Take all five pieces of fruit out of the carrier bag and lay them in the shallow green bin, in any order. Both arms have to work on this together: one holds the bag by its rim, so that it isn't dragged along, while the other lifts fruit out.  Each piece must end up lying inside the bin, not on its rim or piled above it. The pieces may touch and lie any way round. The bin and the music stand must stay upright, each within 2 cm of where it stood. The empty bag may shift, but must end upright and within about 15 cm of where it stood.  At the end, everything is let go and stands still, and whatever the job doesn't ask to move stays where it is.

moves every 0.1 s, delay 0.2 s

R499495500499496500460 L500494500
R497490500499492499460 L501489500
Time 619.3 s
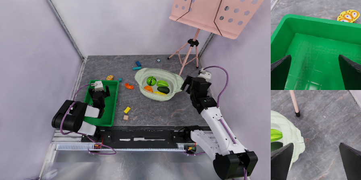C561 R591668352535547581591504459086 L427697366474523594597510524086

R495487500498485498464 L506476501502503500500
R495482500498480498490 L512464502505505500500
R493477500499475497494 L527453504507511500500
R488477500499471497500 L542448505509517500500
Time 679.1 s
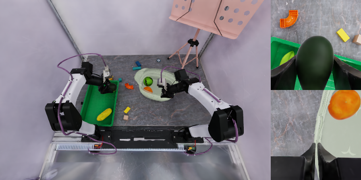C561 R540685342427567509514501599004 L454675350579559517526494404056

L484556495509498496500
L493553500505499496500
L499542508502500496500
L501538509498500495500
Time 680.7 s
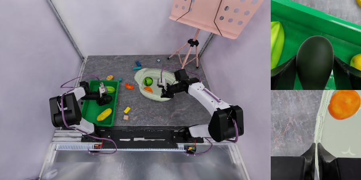C561 R540685342427567509514501599004 L445704346579557523530498405066

L504507496494499495500
L503506497495499495500
L502503498497499497500
hold
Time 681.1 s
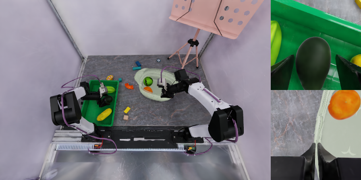C561 R540685342427567509514501599004 L446706346580556521530493405075

hold
hold
hold
hold
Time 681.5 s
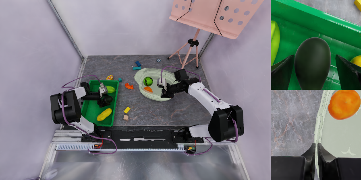C561 R540685342427567509514501599004 L446706346581555522530492405075

R499500499 L498483501503500502500
R497500497 L497466502507500505500
R495500494 L506446506507499509500
R493500492 L513431511506498514500
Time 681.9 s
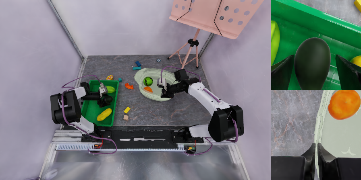C561 R540685342427567509514501599004 L446705345581555522531493405075

R491500489 L525430516500496517511
R491500488 L533437515493494519511
R491501490 L537450513486489520508
R493501492 L537456514484486521500
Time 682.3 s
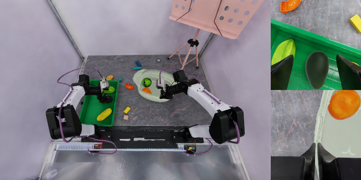C561 R537685338426567507511502599004 L455682349576560525528504404085

R495501496501503499500 L540462515484483521500
R497501498501503499500 L541467516485481521500
R499501500501503499500 L544474515487478520500
R500502501502502499500 L547476515490477519500
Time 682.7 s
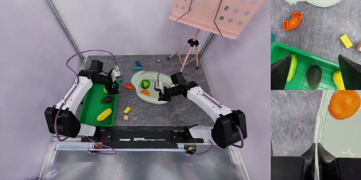C561 R534685335426567507511502599004 L473668354565573519533496406085

R501502502 L550481515495474518500
R502502502 L553485515498473518500
R502501502 L553493514502470518500
R502501502 L554498516505468517500
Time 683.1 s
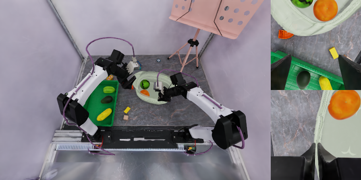C561 R534685335426567507512502599004 L493662356551584519546491412085

R501501502 L545507516506468517500
R501500502 L537512517507468517500
L521519516506471517500
L510522515505475516500
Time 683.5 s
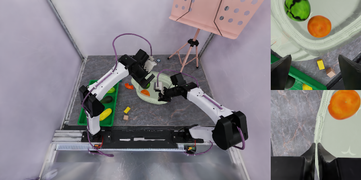C561 R534685335427567509513501599004 L513666358534590526565498424085

L500521510504481514500
L499516508504487511500
L499509505505492508500
L501504506506496506500
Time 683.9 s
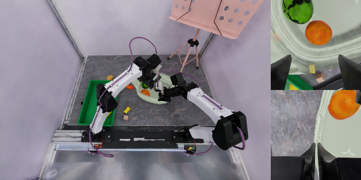C561 R534685336427568510513500599004 L517676359517595527577504437085

L501498508507497505500
L500496509508498504500
L500494509508499504500
L499493508508499503500
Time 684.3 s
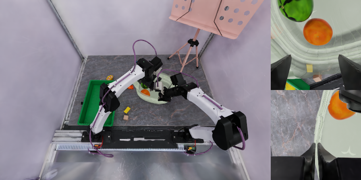C561 R534685336427568510513500599004 L517679359514596526579505439085

L499492508508499503500
L500492508508499503500
L500492508508499503500
L499493507506499502500
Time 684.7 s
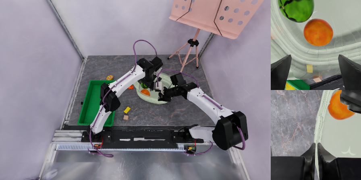C561 R534685336427568510513500599004 L517679359512595527579507439085

L498498506504499502500
L497501504
L498501503
L499501501
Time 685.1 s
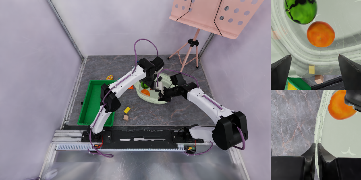C561 R534685336427568510513500599004 L517677360511594532579512440085

hold
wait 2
L501513499498495502500
L502525496496489503500
L502536495495484505500
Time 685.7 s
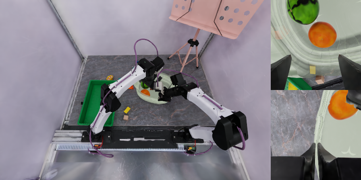C561 R534685336427568510513500599004 L517677361510594533579512440085

L502540493494482506500
L500542493494486508500
L499541493494491509500
L497530494495495507500
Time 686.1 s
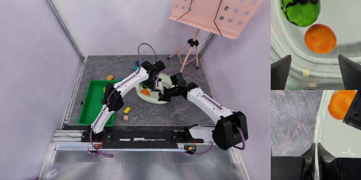C561 R534685335427568509513501599004 L518689360500596528586514452085

L495516495497498505500
L495504497498499503500
L494500497499499503500
L494500497499499503500
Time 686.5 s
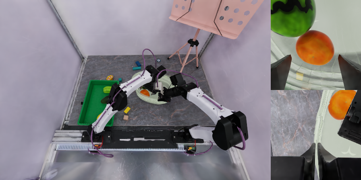C561 R534685335427567509512501599004 L519697360495597525587516454085

L495500497
L495500497
L495500498
L496500498
L496500498
L496500498
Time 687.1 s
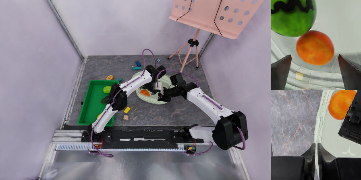C561 R534685335426567508512501599004 L518697360495597525588516455085

L497500498
R501501502 L497500498
R501501502 L498500499
R501501502 L498500499
R501501502 L498500499
R501501502
R501501502
R501501502
R501501502
